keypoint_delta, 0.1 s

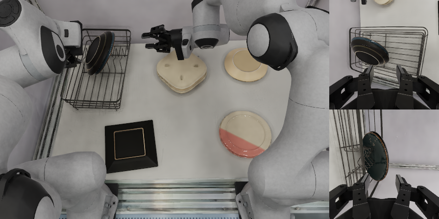R -103 782 764, -98 19 11, -19 -98 5, 48. L -320 637 576, 7 89 44, 1 45 -90, 42. Camera 973, -3 87 48, 100 4 0

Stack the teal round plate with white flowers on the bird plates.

R433500534496498478498488474 L500500500500498504500502496
